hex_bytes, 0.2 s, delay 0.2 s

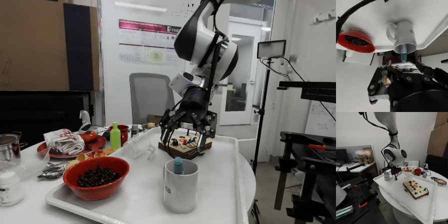R 33 156 385, -31 63 -71, 92 0 -40, 79. Camera 307, 1 19 98, 100 -3 0

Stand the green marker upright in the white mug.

77A7FC6E2800800800009
